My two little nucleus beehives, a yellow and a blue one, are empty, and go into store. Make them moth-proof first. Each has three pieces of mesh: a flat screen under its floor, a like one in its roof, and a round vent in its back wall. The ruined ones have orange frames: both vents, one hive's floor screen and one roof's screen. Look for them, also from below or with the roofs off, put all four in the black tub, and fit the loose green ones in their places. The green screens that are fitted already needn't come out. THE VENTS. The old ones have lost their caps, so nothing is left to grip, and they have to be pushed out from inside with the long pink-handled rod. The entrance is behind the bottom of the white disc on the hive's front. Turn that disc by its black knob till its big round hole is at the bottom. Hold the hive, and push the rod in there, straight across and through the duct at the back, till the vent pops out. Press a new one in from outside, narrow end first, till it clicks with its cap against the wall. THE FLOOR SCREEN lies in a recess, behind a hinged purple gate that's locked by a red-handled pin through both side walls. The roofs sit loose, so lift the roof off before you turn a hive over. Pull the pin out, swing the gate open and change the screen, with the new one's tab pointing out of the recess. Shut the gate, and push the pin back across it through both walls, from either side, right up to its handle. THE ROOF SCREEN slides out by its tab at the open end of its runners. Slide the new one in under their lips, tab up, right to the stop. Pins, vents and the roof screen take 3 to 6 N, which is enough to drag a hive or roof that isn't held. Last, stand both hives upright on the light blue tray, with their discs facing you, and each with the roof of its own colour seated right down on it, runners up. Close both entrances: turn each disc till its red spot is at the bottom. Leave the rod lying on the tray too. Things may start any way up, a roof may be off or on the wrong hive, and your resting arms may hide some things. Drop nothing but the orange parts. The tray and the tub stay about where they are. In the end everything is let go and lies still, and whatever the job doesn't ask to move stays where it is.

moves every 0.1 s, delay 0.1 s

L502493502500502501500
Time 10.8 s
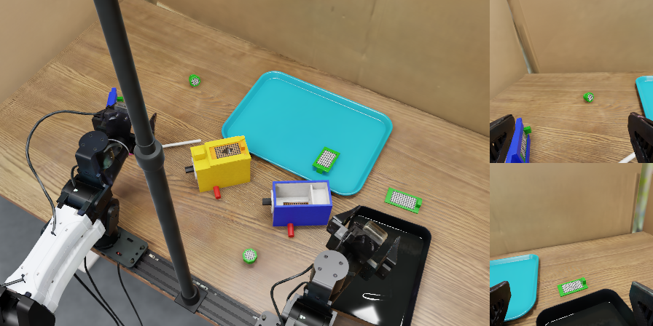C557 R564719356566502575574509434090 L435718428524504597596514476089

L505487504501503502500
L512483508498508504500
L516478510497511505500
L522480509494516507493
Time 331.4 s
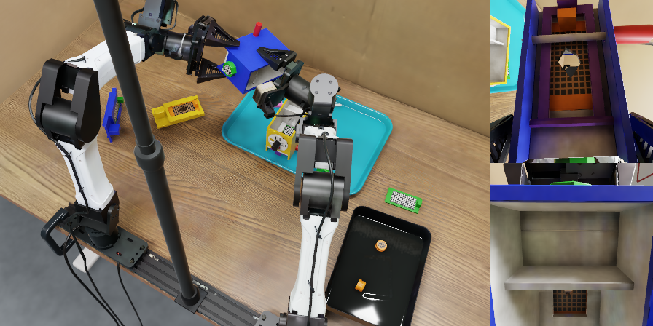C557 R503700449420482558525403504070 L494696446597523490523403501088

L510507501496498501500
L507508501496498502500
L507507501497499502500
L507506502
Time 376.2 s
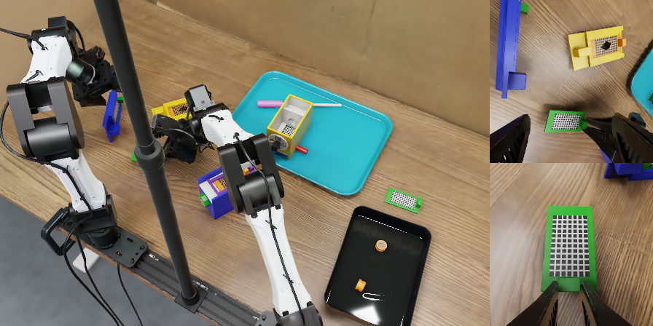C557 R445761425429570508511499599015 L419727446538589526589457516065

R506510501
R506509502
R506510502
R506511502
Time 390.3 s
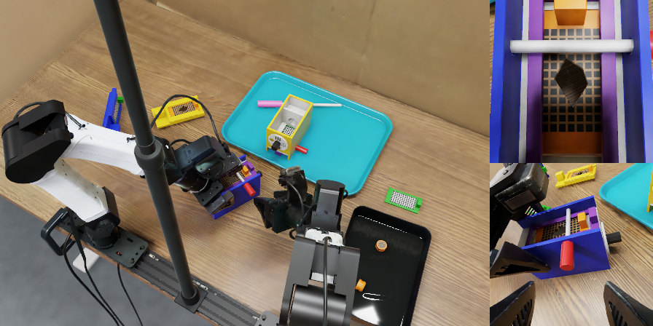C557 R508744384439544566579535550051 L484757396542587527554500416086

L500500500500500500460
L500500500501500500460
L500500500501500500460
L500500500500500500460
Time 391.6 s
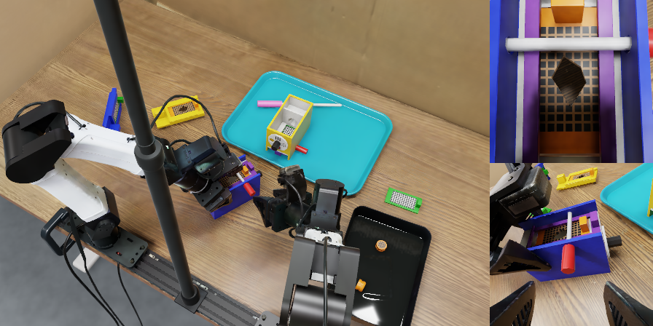C557 R507742385438542566578533553048 L484757396542587526554500416070

R486517510496503500492
R488517512496504500495
R493515510496504501500
R496514509496504501500
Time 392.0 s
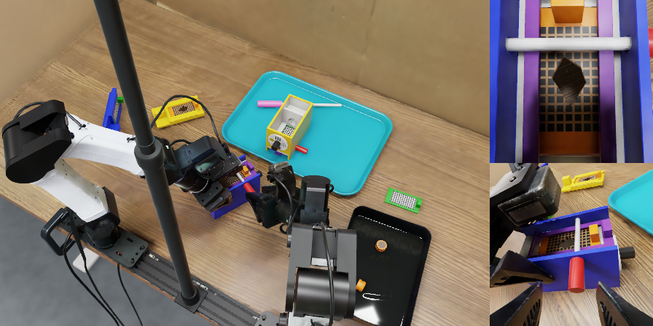C557 R502745388437541566578532554040 L484757396542587526554500416070

R496512509496504500500
R494510509497503500500
R497507509498503500500
R498505510499503500500
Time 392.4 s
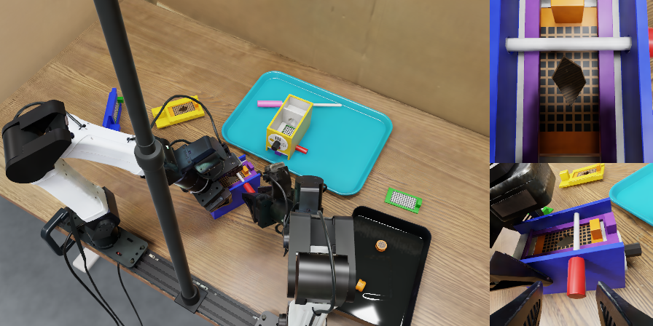C557 R500748389438543566578534553039 L484757396542587526554500416070

R497504511
R496504512
R497503512
R498502513
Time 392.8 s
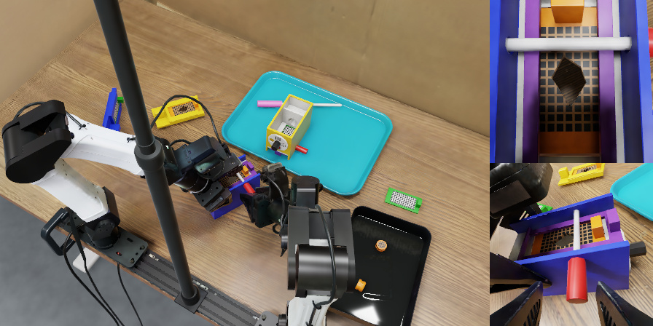C557 R499749390438543565578534552039 L484757396542587526554500416070

R499500512
R499499510
R500499509
R500498509
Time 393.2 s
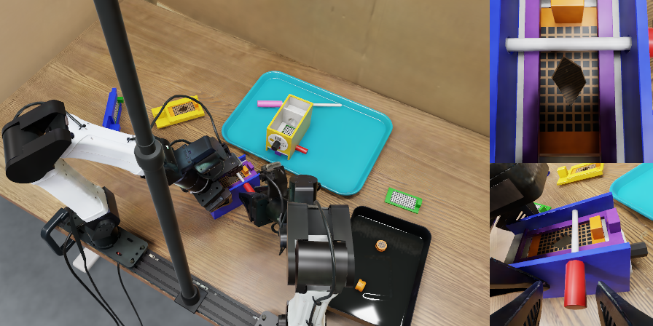C557 R499750391438543566579534552039 L484757396542587526554500416070

R500498509
R500498509
R500499507
R500501504
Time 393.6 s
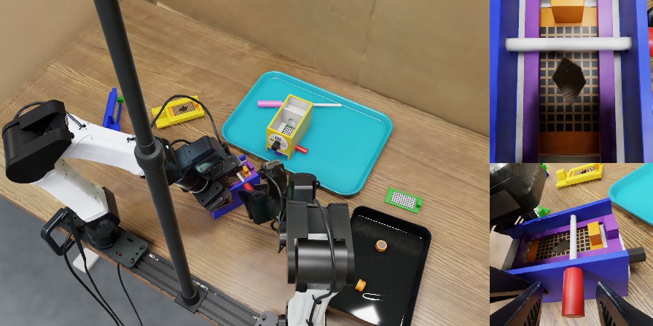C557 R498750392439543566579534551039 L484757396542587526554500416070

R501501502
hold
hold
R500499500500500500461
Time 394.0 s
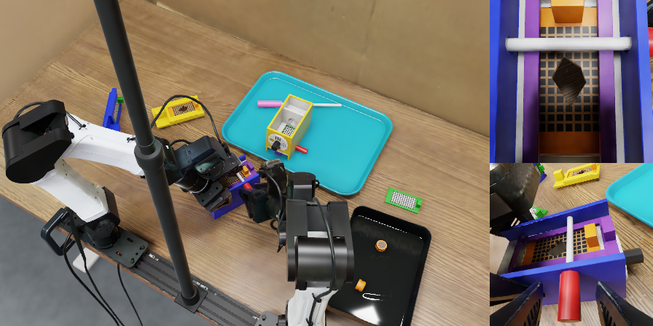C557 R499750393439543567580534550039 L484757396542587526554500416070

R500500500500500500461
R500500500500500500486
R500500500500500500487
R500500500500500500487
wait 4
R503503491499499500490
R507507482497498500490
R508507479497498500490
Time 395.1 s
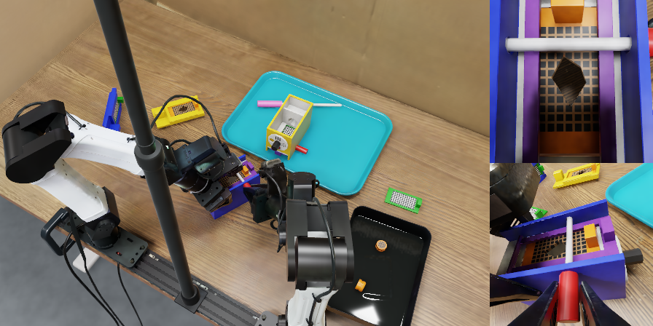C557 R499750393440543567580534550015 L484757396542587526554500416070

R507507476
R508507473
R509507471
R511507466
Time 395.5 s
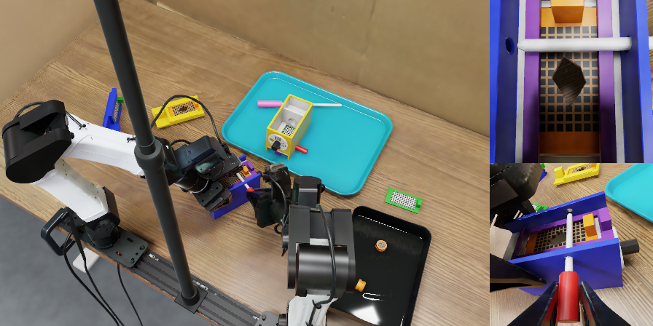C557 R501750389439544566579534550015 L484757396542587526554500416070

R512508464499499501490
R513508461
R513508460
R514508457
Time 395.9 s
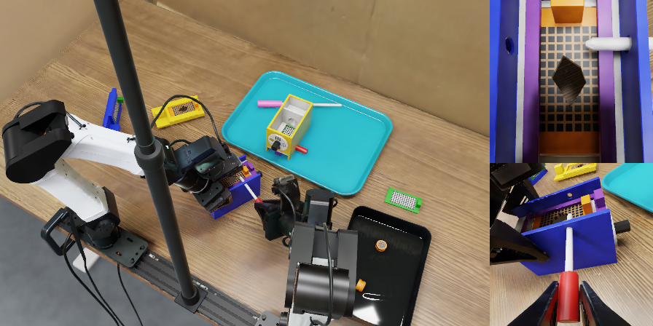C557 R506750381440543567580535549015 L484757396542587526554500416070

R514508456
R513508458501498501490 L500500500500500500520
R510501465505496501490 L500500500500500500520
R507496479506495499490 L500500500500500500517
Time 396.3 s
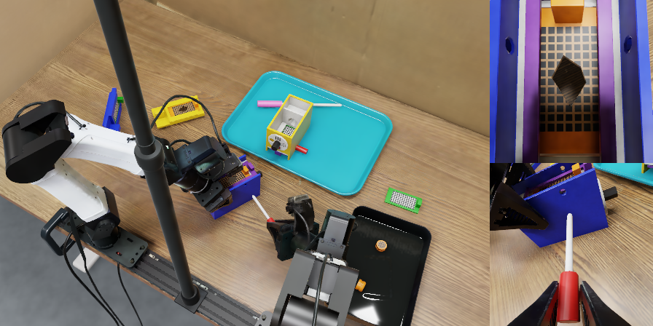C557 R514752369442546567581539544015 L484757396542587526554500416088

R505491491508495498490
R502490498508495498490
R502490500507497498490
R500492500506497499490
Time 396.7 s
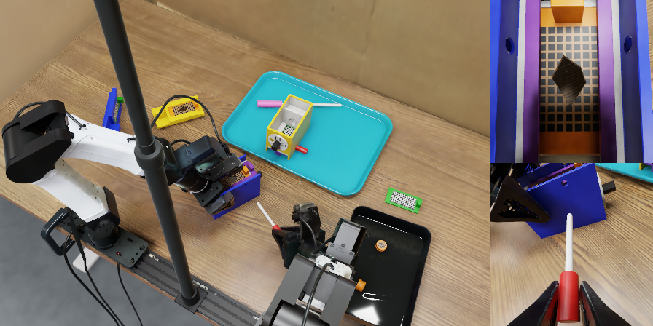C557 R515752367441546566580536547015 L484757396542587526554500416088

R499493499504498500490
R499494499503498501490 L505488498501500498500
R500494499503499501490 L510477497502499495500
R500495500503499501490 L506470497502499495500
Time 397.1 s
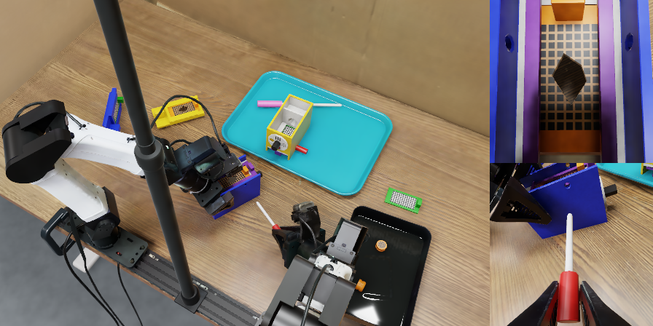C557 R515751367440545567580535549015 L483757396541587526554500416088

R499496500 L506463497503499494500
L500458496503499494500
L496455494502500494500
L497453498500500498500
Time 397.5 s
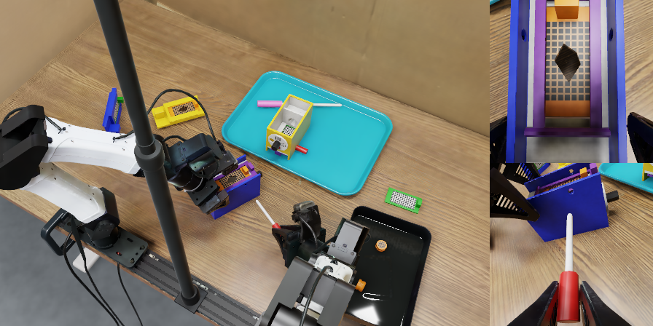C557 R515750367439543567579534550015 L480750393540588526554500416088

L501454503499501502500
L514454509496501505500
L522456513493501508500
L532461518490502511500
